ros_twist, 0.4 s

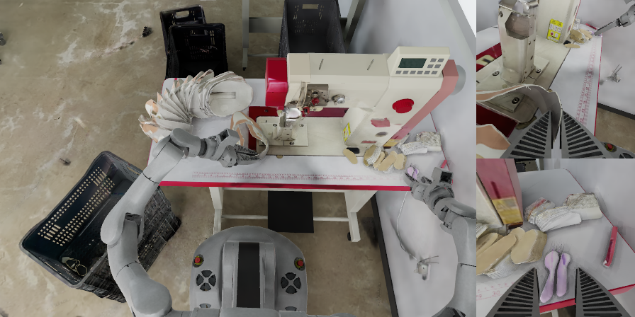R 540 -628 20, 71 -12 -69, -19 -98 -2, 57. L 589 -20 69, 20 -77 -61, -94 -33 11, 11. Camera 1 11 1124, 48 3 -88, 3 -100 -2

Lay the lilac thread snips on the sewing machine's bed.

right_twist: {linear: {x: 0.001, y: 0.000, z: 0.002}, angular: {x: 0.00, y: 0.00, z: 0.00}}
right_gripper: {position: 0.000}
left_twist: {linear: {x: 0.003, y: 0.000, z: 0.003}, angular: {x: -0.01, y: -0.02, z: 0.01}}
left_gripper: {position: 0.000}
